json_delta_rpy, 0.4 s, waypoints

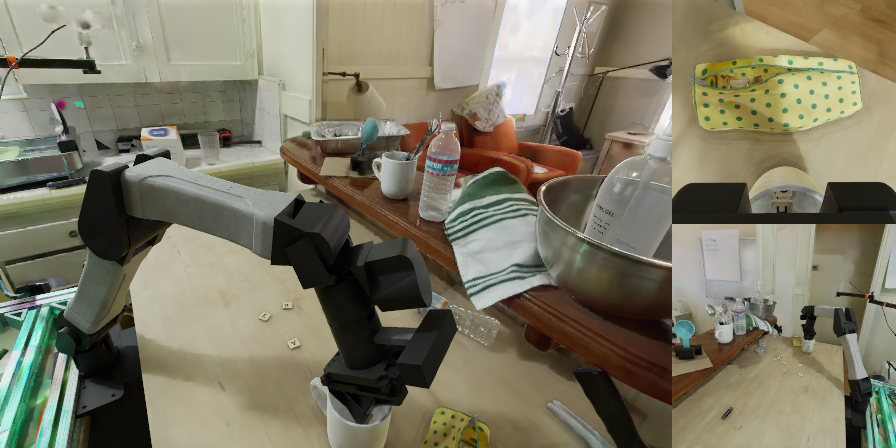R 312 -378 69, 17 -42 -89, -91 -41 2, 15. Camera 125 -590 488, 48 74 -47, 85 -53 3

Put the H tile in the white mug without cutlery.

{"arm": {"position": {"x": -1.7, "y": -1.8, "z": -1.0}, "rotation": {"roll": 0.6, "pitch": -0.7, "yaw": 0.3}, "grip": 0.11}}
